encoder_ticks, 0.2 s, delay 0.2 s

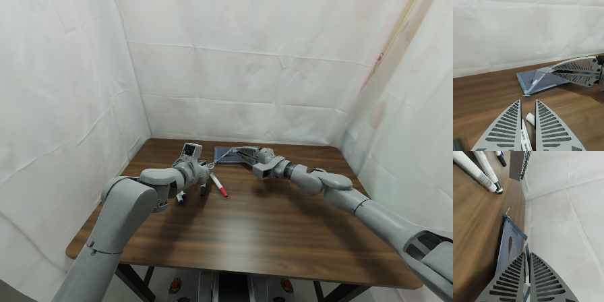R joints -52 -35 -33 -74 -45 27 -1, 528 -39 59, 71 69 -17, 25 -1 97, 8. L joints 77 17 12 -135 -19 65 7, 427 92 71, 81 -26 -53, -33 -94 -4, 25. Base. Camera -112 24 567, 78 -1 -62, -1 -100 0
1460,1651,1667,1210,1530,2360,2034,8,2930,2240,2189,510,1828,2784,2132,25,0,0,2048

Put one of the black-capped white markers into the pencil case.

1460,1651,1667,1209,1531,2359,2040,2,3111,2193,2244,452,1907,2635,2259,27,0,0,2048
